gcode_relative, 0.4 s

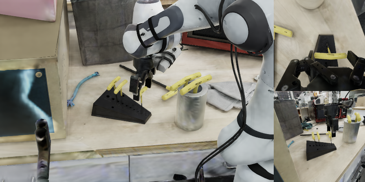R 414 257 104, -6 4 -100, -82 57 7, 87. Camera -706 421 996, 78 -10 -61, -13 -99 0

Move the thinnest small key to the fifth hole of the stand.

G91 G1 X0.2 Y0.1 Z0.4 A0.0 B0.0 C0.0 S44.1
